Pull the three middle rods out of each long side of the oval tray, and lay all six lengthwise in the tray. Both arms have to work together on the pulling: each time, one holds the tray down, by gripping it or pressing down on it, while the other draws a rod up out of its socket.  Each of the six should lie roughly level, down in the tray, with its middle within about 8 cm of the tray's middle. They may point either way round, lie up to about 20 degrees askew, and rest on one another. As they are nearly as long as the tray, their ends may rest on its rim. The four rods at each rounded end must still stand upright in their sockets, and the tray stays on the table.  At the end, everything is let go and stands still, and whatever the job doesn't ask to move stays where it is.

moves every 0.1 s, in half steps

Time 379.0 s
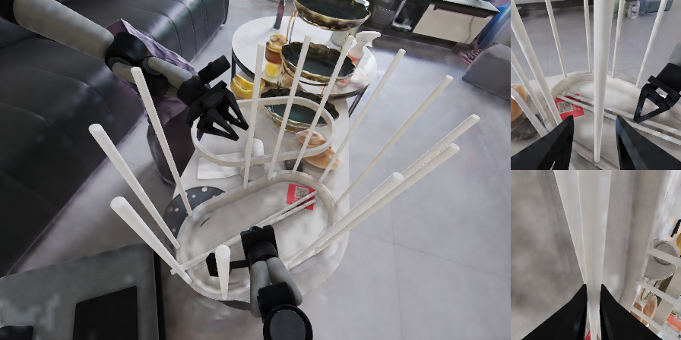C555 R514631298491567573474427564010e467580202 L503584330581534452449500414035e385528343

R506510506498498493491
R506508506
R506510506499500496491
R507512504498498493491
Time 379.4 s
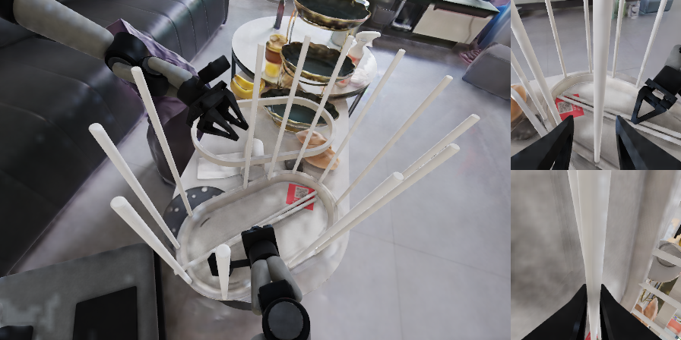C555 R515633299492568573471428563010e468579204 L503584330581533452449500414035e385528343

R503510503
R502504501499500497514
R502504501498502499514
R502502501498502499511
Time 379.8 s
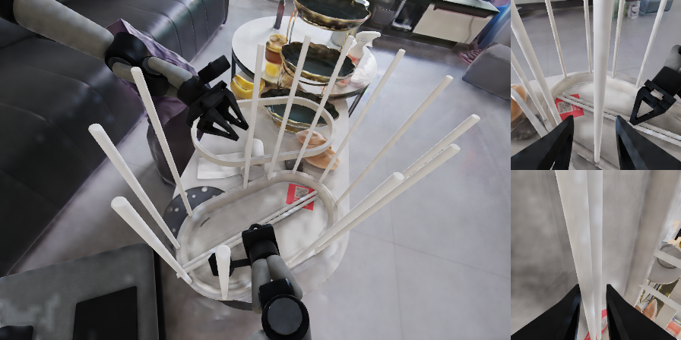C555 R515633299492568572469429563022e468578205 L503584330581533452449500414035e385528343

R504502501
hold
hold
hold
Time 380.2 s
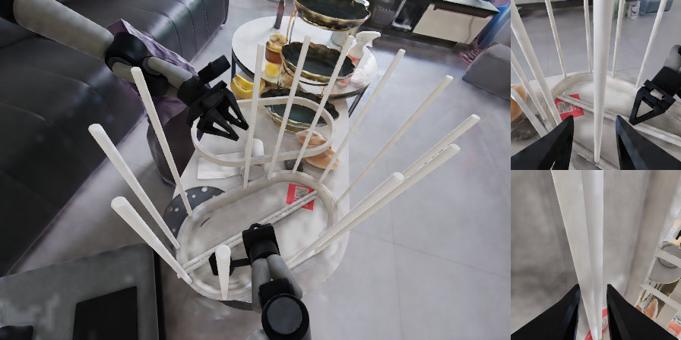C555 R515633299492569572469429564022e468578205 L503584330581533452449500414035e385528343

hold
hold
hold
hold
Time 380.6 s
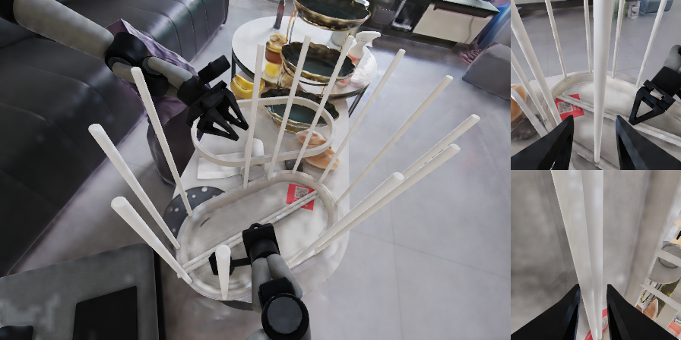C555 R515633299493569572469430564022e468578204 L503584330581533452449500414035e385528343

R498488485 L506504495
R497474470 L509506492
R498454468491500508500 L512510487
R494448473478502516500 L514510488
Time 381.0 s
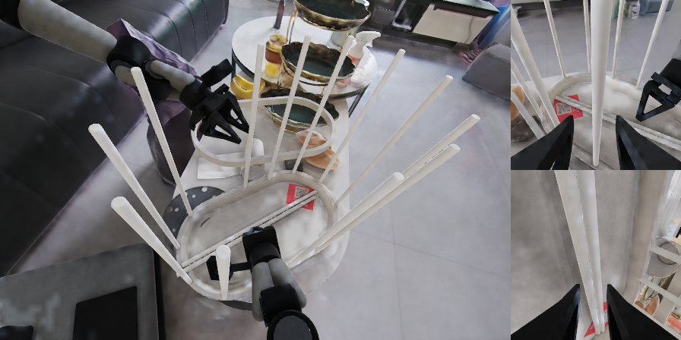C555 R514628295490572568474432569022e468579201 L505585328581533452449499414035e385530343

R474456511476500516485 L514510490
R460460542481500513486 L513510492
R457480543486500510495 L510506495
R454508534486498512495 L509506499
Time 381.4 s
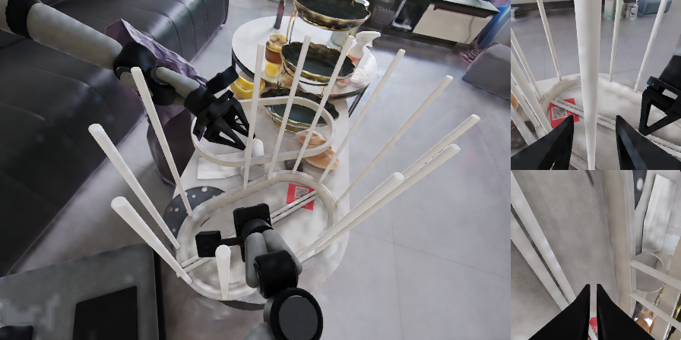C555 R508622301484579559479439576005e470576203 L507586326581533451449499414035e386534343

R454530527481500515494 L510506501
R457530522483500514500 L508504500
R474530517492500506500e488512524 L506504500
R490540505e487514521 L506504502
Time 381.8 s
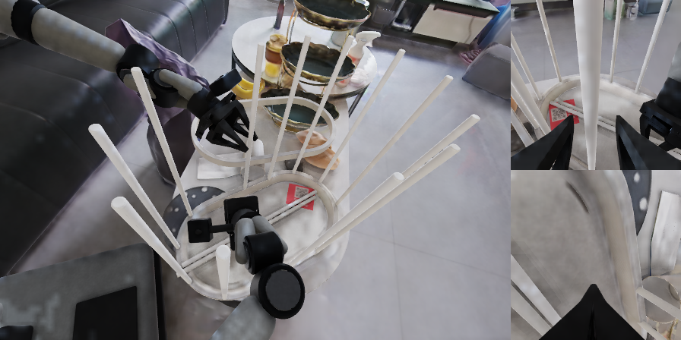C555 R502628305480584550484446583000e469576208 L508587325581533451449499414035e387537343

R492548498497500503500 L506504502
R490540499 L503502503
R499526502 L503502505
R498516506 L503502505
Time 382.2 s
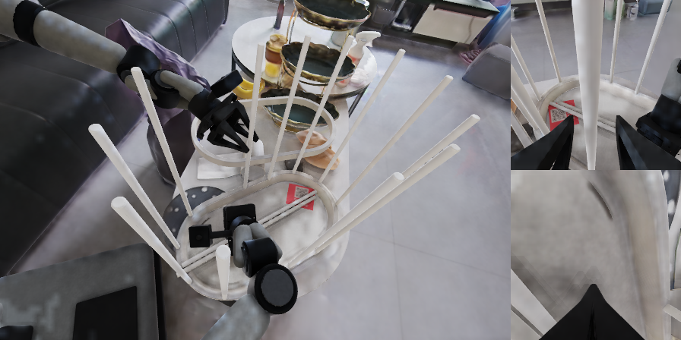C555 R501636304478585549485448584000e468577211 L509587325581533451449499414035e387537343

R499514504 L503502505
R498510499 L501502504
R497508497
R498510493
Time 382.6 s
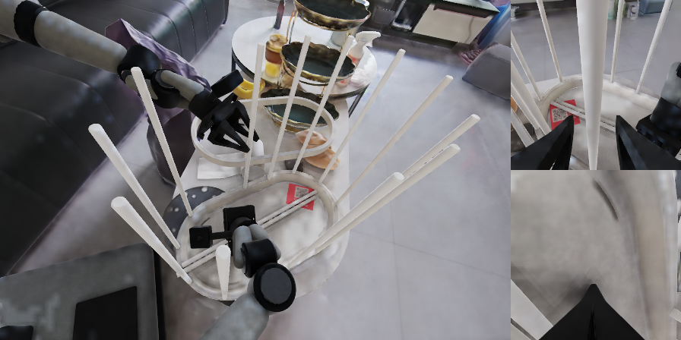C555 R501638304478584549485447584000e467577212 L509587325581533452449499414035e387538343

R498512493
R496514492
R496514492
R497514491
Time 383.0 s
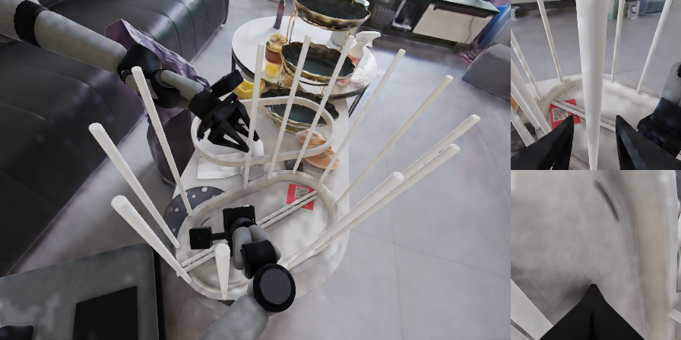C555 R501638305478584550484446583000e467578212 L509587325581533452449499414035e387538343

R497512491
R497512491
R497512491
R497512491
R497512491
R499512491
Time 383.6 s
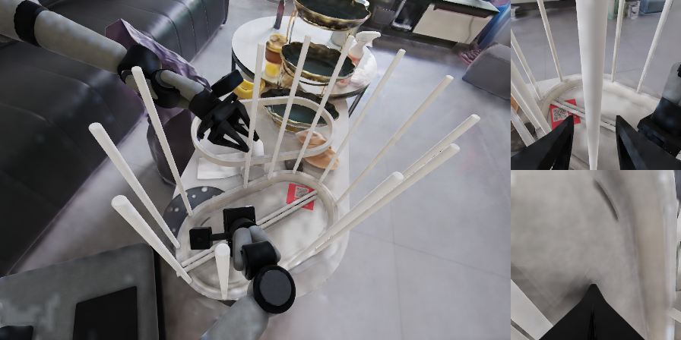C555 R501638305478583551485445582000e467578212 L509587325581533452449499414035e387538343

R498510493
R498510493
R498510493
R498510493
R498510493
R498510493
R498510493
R498510493
R498510493
R498510493 L501500503501500498473
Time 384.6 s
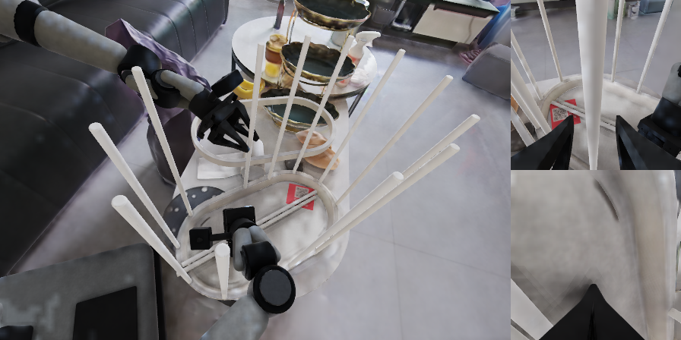C555 R501638305478583551485445582000e467578212 L509587325581533452449500414029e387538343

R498510493 L503500505501502498473
R498510493 L501500504500502500486
R498510493
R498510493 L501498498501500498500
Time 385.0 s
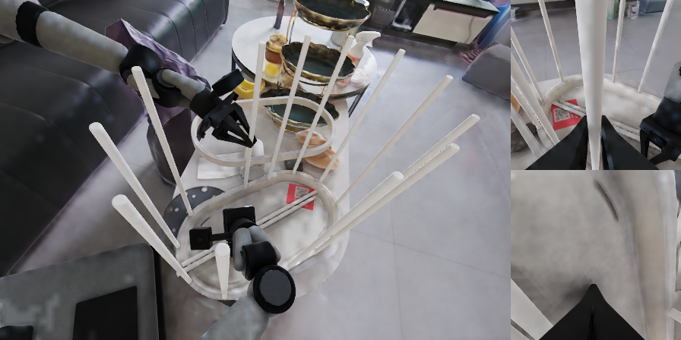C555 R501638305478583551485445582000e467578212 L509587326581533451449500414011e387538343

R498510493 L500496494503500499500
R498510493 L506494494501500503500
R498510493 L513490500500500506500
R498510493 L504486495503500499500
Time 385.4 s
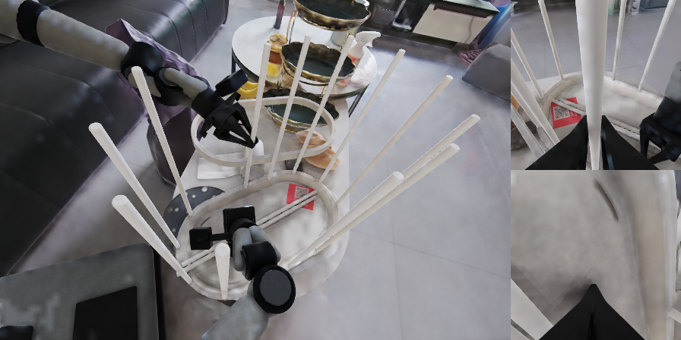C555 R501638305478583551485445582000e467578212 L510587326580536452449499414011e388538343

R498510493 L493484489505500491500
R498510493 L500482494501500496500
R498510493 L514482502498500506500
R498510493 L507480498500500500500
